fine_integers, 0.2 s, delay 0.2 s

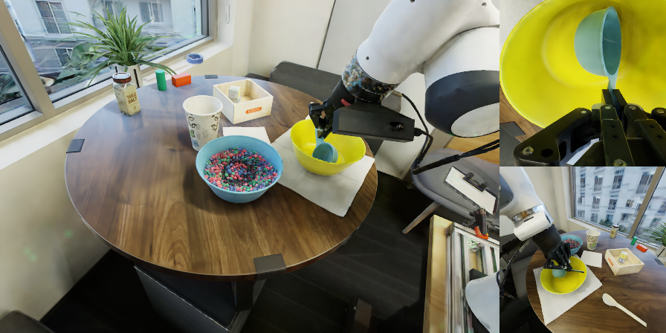R 504 -21 79, 29 -30 -91, 83 55 8, 6. Camera 413 503 404, 34 -66 -67, -84 -53 9
50400,-2147,7894,13112,23931,-1777,588

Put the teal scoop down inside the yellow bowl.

50042,-2190,7555,13286,23709,-1666,43
